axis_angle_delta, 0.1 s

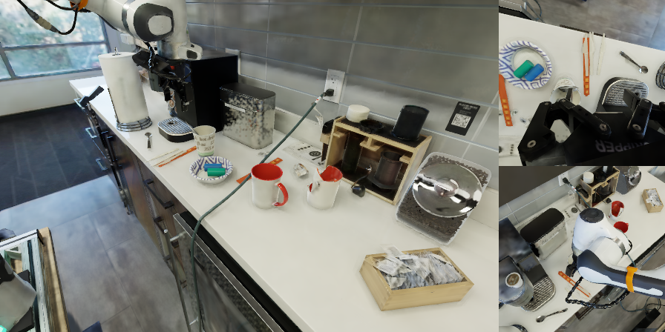R 578 231 215, -1 17 -99, -20 97 17, 88. Camera 242 -586 515, 53 65 -54, 78 -63 1

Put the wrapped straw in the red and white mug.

position: 3.4 -2.4 -1.2; rotation: -0.39 0.39 -0.84 18.3; gripper: 8.8
